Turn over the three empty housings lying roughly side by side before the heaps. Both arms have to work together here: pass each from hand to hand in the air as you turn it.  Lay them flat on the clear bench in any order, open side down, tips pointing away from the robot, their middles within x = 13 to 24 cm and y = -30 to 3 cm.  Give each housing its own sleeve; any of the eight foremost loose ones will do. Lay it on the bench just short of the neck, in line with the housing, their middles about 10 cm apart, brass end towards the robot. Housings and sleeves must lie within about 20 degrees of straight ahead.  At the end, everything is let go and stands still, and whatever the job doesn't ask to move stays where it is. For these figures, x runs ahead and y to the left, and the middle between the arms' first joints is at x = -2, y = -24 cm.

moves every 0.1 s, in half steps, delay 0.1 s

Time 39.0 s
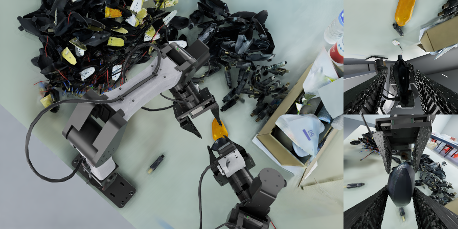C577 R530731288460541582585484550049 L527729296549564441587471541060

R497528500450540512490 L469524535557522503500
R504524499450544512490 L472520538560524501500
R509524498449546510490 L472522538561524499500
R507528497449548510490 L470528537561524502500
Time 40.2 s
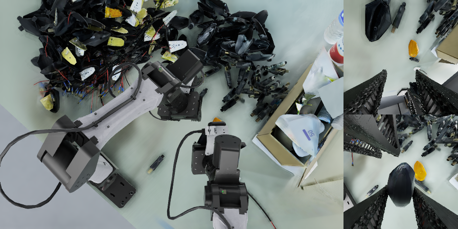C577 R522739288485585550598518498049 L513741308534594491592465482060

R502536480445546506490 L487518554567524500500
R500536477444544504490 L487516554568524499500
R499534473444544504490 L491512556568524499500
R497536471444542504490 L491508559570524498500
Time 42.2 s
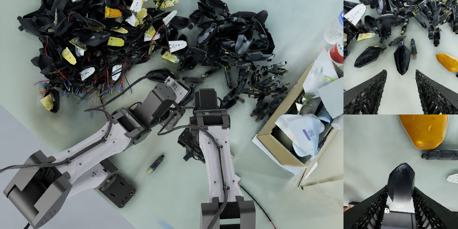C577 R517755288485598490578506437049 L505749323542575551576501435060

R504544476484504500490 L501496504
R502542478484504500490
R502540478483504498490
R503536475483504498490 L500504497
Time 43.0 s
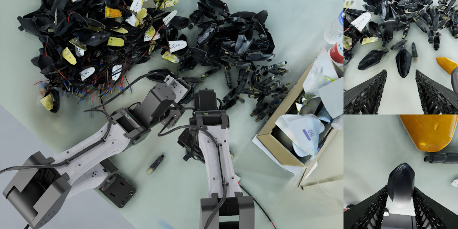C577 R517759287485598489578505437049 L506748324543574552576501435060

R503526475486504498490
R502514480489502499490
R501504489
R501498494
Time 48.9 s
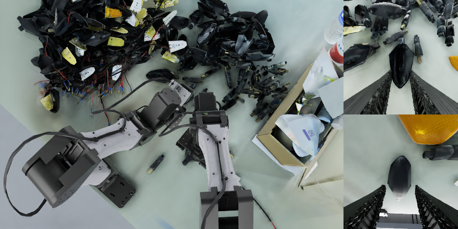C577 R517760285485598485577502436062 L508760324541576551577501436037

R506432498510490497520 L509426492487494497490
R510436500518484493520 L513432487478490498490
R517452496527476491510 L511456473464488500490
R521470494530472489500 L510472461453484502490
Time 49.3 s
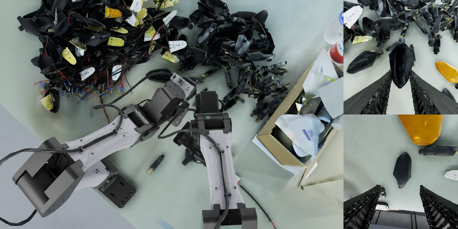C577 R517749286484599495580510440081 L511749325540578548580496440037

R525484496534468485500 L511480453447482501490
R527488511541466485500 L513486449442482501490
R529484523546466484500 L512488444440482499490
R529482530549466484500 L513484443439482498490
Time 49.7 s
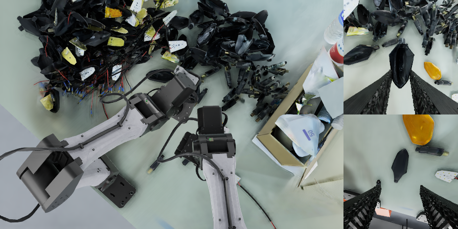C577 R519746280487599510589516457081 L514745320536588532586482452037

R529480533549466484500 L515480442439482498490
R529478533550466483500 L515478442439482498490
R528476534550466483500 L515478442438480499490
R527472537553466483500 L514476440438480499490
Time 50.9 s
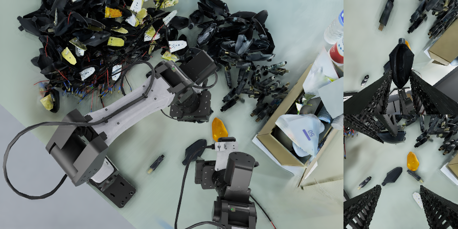C577 R530740279484578560599513510081 L524737304537590477592461500037

R506450536558456489500 L514458447435476499490
R504448533560456488500 L513454446433476497490
R503448529560456488500 L514452447433476497490
R501444527560454485500 L515452449433476497490
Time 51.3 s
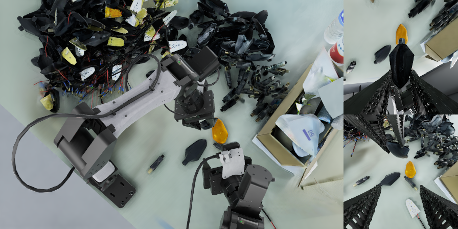C577 R533737280476565572596506527081 L527734299541582459591463519037

R503442526560454485500 L517450451432476498490
R502442524561454484500 L517448451432474498490
R496452524556456486500 L518446455433476497490
R492462525551458487500 L517444458435476496490
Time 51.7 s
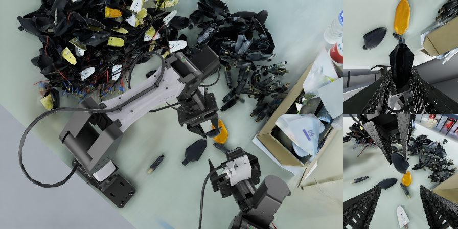C577 R536732281465547581590492544081 L530729293548568444587470538037

R482474535541466490500 L511452463442480498490
R478480543534474491500 L508460468450484499490
R480482539525482493500 L501470473460488501490
R482484538519488495500 L498478478467492501490
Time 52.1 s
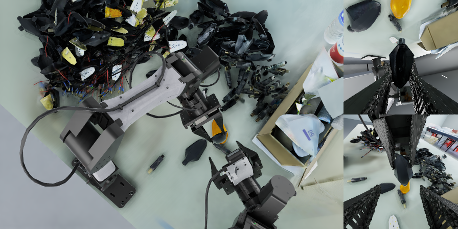C577 R534732285458539582585484551081 L533726290552559439584475547037

R482488535516490497500 L495484481473494501490
R482494532512492498500 L493486482477496500490
R484498531508496501500 L492488483478496502490
R487498528507498499500 L492488483480498501490
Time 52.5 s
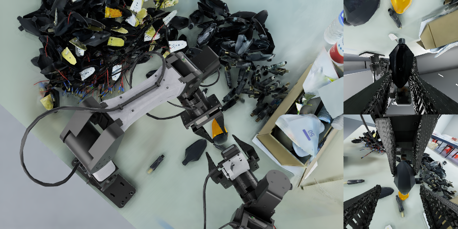C577 R532731287456537582583481553081 L533725290553558438584476549037

R490500529 L492490486481498502490
R494502531 L491492489486498501490
R497502528 L492496493491498502490
R500500523 L495498497
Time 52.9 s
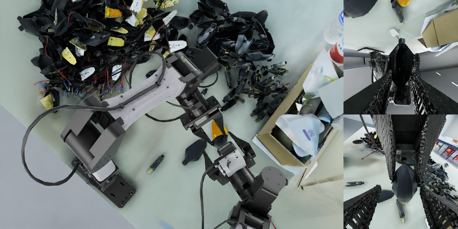C577 R530732289455536581582481554081 L532724288553553434583480552037

R501496520
R501496517
R501496517
R501498517
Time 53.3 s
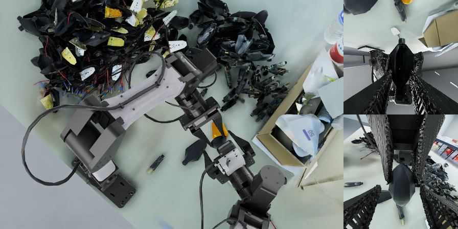C577 R530733290455536582582481554081 L532724288553553434583481552037

R501496514
R502494512
R502492509
R501494504
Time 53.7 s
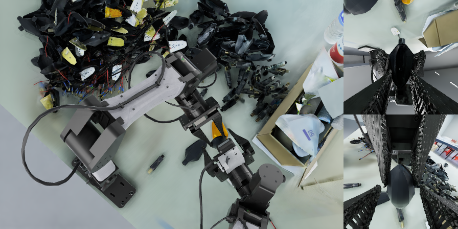C577 R530732291456535582583480553081 L532724288553553434583481552037

R503496503
R501496502
hold
hold
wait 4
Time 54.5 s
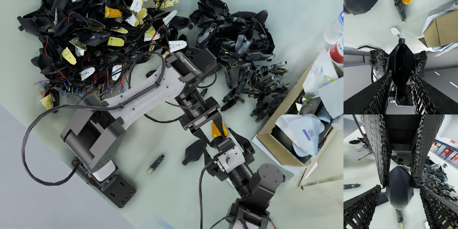C577 R530732292456535583583480553081 L532724288553553434583481552037

hold
hold
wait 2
R499502498498500501493
R499502498498500501493
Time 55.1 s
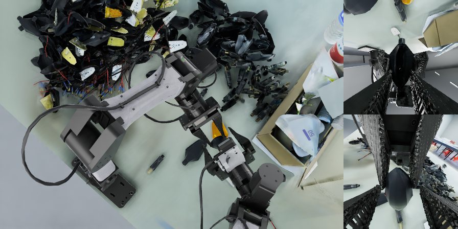C577 R531732292456535583583479553077 L532724288553553434583481552037

R499502498498500501486
R499502498498500501486
R499502498498500501486
R499502498498500501486
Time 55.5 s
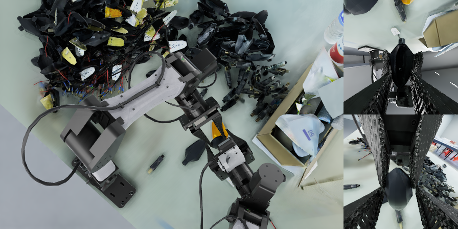C577 R530732292456535583583480553057 L532724288553553434583481552037

R499502498498500501486
R500500500500500500486
R500500500500500500486
R500500500500500500486
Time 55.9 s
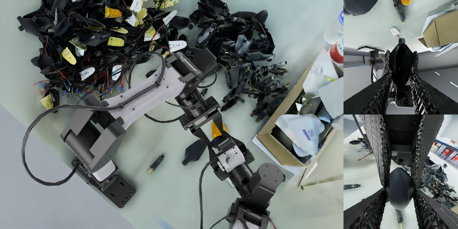C577 R530732292456535583582480553051 L532724288553553434583481552037

R500500500500500500493
R500500500500500500493
R500500500500500500493 L499498498500500500521
L500498500500500500521
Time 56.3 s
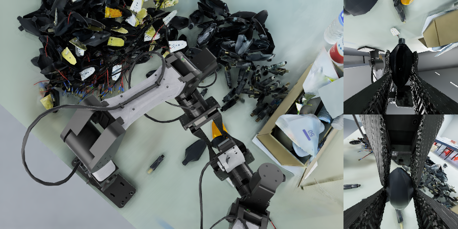C577 R530732292456535583582480553051 L532724288553553434583480552049

L500498500500500500514
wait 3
L495504507
L491506515
R503498495 L481512528502504499500
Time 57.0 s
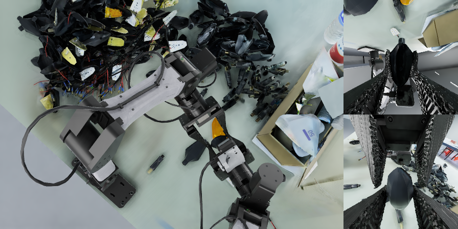C577 R530732292456535583582480553051 L531724289554553435583480553056

R505496491 L476520537506510498500
R504496486494504502490 L473526543515520493500
R503492482490508503490 L469530541524528491500
R494494487483518504490 L466528535531536488500
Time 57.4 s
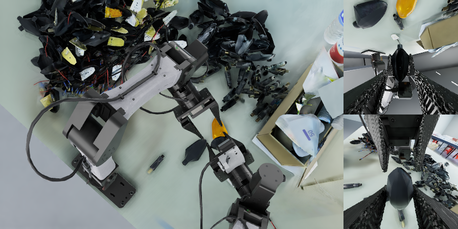C577 R530732290456537582583483553051 L527726296553556436584475548056

R491500495471526505490 L464526532534540485500
R484510503462532507490 L465528533534542485500
R485518504458536508490 L464532534536544487500
R490526503456540510490 L464534534536544487500
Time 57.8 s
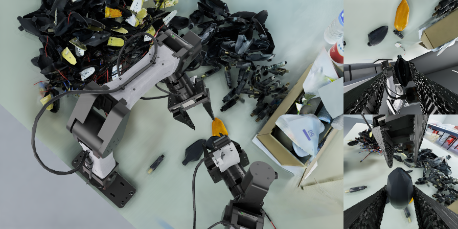C577 R526732291462547580588492547051 L522728302547564439588461527056

R493528501453544509490 L462532536537546485500
R496524501455544508490 L462532536537546485500
R497524503455546508490 L463532537537546485500
R497532500453546509490 L465534539537544485500
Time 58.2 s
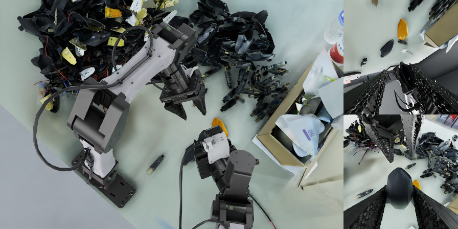C577 R521733293473563573595505530051 L516731308541573445586449498056

R495538497451544509490 L466534540537544485500
R493538495449544507490 L465534543538544487500
R493534495451544506490 L468534546540546486500
R491534492453544505490 L469534548541546485500
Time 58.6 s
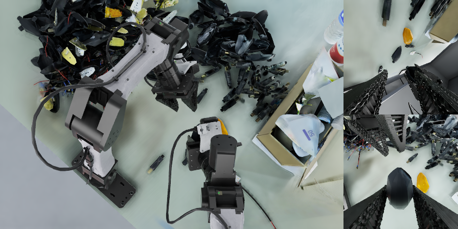C577 R518736294480576562598515514051 L511734312537578450582447477056

R493534488453542505490 L472534551543546480500
R492534486451542506490 L473532553543546480500
R492534486450542505490 L473532553546546481500
R489534483450540505490 L471532549545546482500
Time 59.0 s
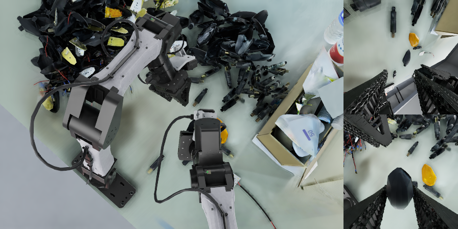C577 R514739296485587547598520493051 L506737319536584459570447453056

R486534480450540505490 L469532548545546482500
R487534474448540503490 L469528548546546481500
R487534474448538503490 L469526548548546480500
R486534473447538501490 L472524548548546480500
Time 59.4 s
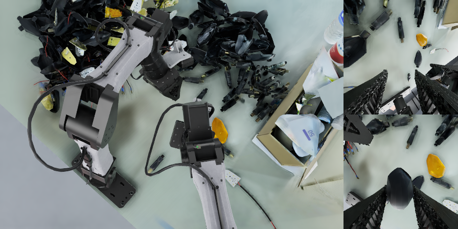C577 R510741298487595530594521472051 L501741325536588468555452432056

R486534470447536501490 L473526550549548481500
R482532468446536503490 L475526551549548481500
R481530464444536504490 L475526551549548481500
R477530462443534505490 L474524554551546480500
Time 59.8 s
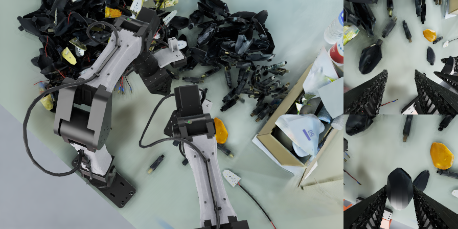C577 R508744300489598513587516453051 L496744331539589478537463415056

R475530459441534506490 L474522554551546480500
R478538456447528507490 L476520553551546480500
R481546454453524505490 L479518553551548480500
R488552453461516503490 L485516548546544481500
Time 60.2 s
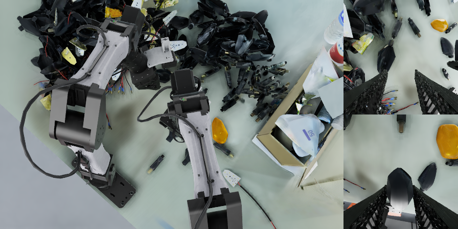C577 R504748301486599497578509438051 L490747338543590489518479404056

R494550461470510501490 L491512543540540483500
R498544468477506500490 L499510534535534482500
R497536471482504499490 L504508525526526484500
R499538473484504500490 L507508518520520486500
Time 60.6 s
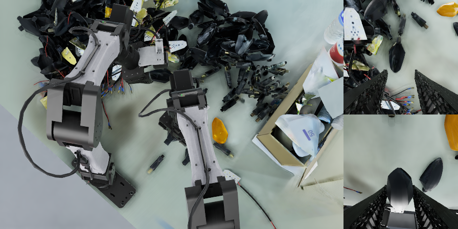C577 R504753299485598491576506435051 L486748342546589496503494400056

R500540474484502500490 L510506515516516487500
R500544474486502498490 L508506514514514489500
R501548473484500500490 L507508512511514488500
R500544472486500498490 L508508509510510490500
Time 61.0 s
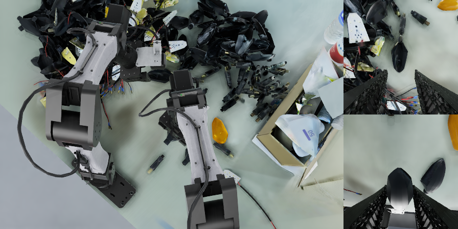C577 R504755299484598490575506434051 L486748344548588498497499400056

R501542473487500500490 L511506507507508489500
R501540473487500500490 L512508506505506491500
R501536473486500498490 L514506504504506492500
R501534473486500498490 L514506504504506492500
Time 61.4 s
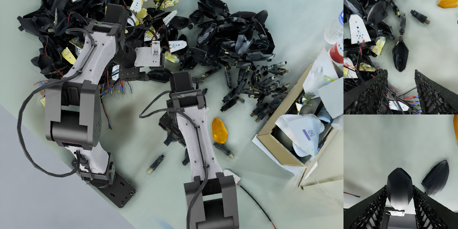C577 R504756300484598491575506434051 L486748345549587499496501400056

R502532470486500498490 L511506504502504493500
R502530470486500498490 L508506501
R502530470486500498490 L506508501
R502528470486500498490 L502508499
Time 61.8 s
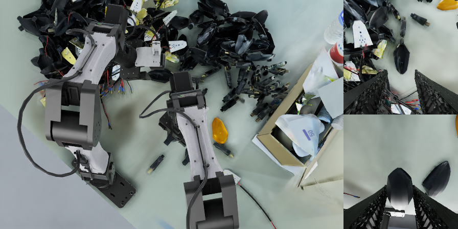C577 R504758299485598489575505434051 L487748345552586500494504400056

R501524476487500500490 L502506499
R499516483490500500490 L500506497
R498506488 L499506498
R499500493 L499504498
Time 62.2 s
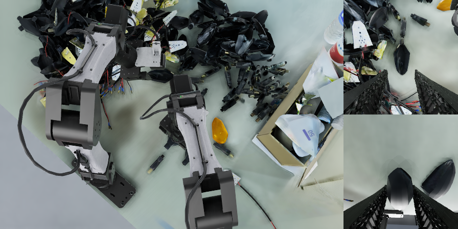C577 R504761297485598486575502434051 L487749345552586499494503400056

R499498493
R499498493
R501498494
R501498494
R501498494
